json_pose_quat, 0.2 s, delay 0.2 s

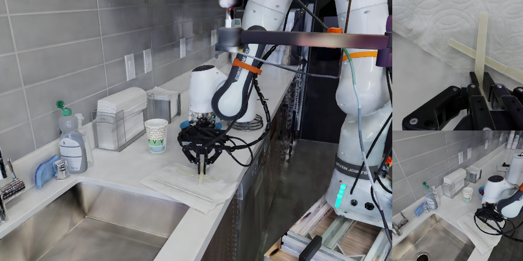R 426 160 14, 1 0 -100, 80 60 1, 14. Camera -224 912 555, 62 -69 -37, -75 -67 -1
{"arm": {"position": [0.426, 0.160, 0.014], "rotation": [0.004, 0.450, 0.893, 0.002], "gripper": 0.014}}

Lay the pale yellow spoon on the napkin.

{"arm": {"position": [0.424, 0.158, 0.049], "rotation": [-0.001, 0.450, 0.893, 0.001], "gripper": 0.000}}
